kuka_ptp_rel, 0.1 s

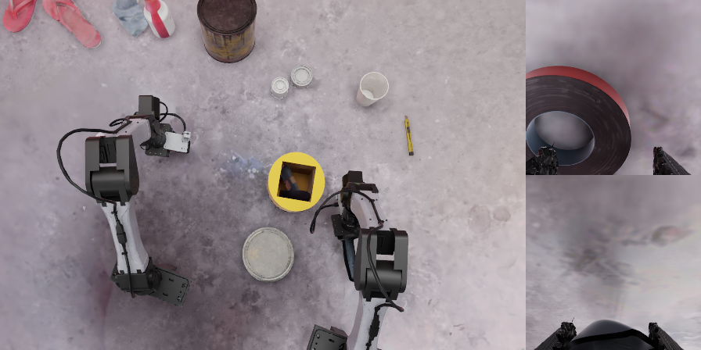R joints 17 144 86 -58 5 -10, 297 -206 77, -40 -21 -89, 46 -89 0, 36. L joints 22 145 83 -28 0 98, 375 435 37, 0 0 -100, -97 -25 0, 47. Camera 235 35 1291, 12 5 -99, 34 -94 -1

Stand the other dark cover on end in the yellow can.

R: PTP_REL {A1 0.01, A2 -0.12, A3 -0.14, A4 0.00, A5 0.00, A6 0.01}
R: GRIP(30.3)
L: GRIP(46.2)
